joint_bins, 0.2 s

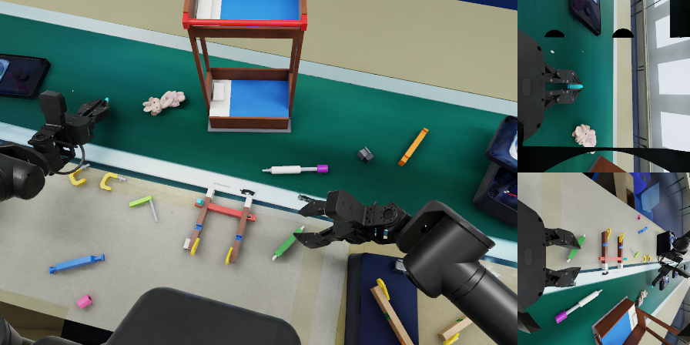R joints -39 -66 57 -125 -34 35 45, 357 -91 72, 0 64 -77, 100 0 0, 49. L joints -71 77 -113 -81 94 -16 9, 569 535 36, 85 10 -53, 8 -100 -5, 11. Camera 126 -43 881, 38 10 -92, 25 -97 0

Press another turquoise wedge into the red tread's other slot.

128 128 128 128 128 128 128 119 100 131 133 109 88 177 143 0
